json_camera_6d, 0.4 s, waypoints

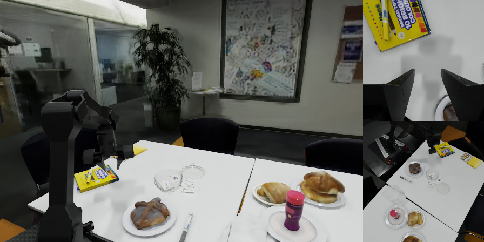R -283 190 878, -4 87 50, 97 -9 23, 44. Camera 538, -2 -96 -28
{"arm": {"position": [-0.283, 0.190, 0.878], "rotation": [-0.244, -0.493, 0.835, 0.969, -0.091, 0.229], "gripper": 0.044}}

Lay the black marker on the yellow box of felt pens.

{"arm": {"position": [-0.155, 0.215, 0.785], "rotation": [-0.095, -0.504, 0.858, 0.995, -0.046, 0.083], "gripper": 0.044}}
